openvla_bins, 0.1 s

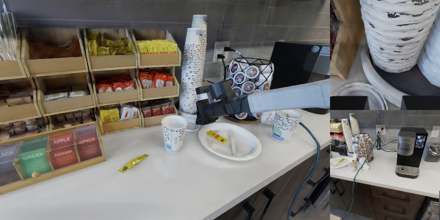R 150 58 731, -42 13 90, 88 -20 44, 8. Camera 400, 2 -89 -46

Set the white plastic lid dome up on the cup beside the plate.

128 128 128 127 128 127 0
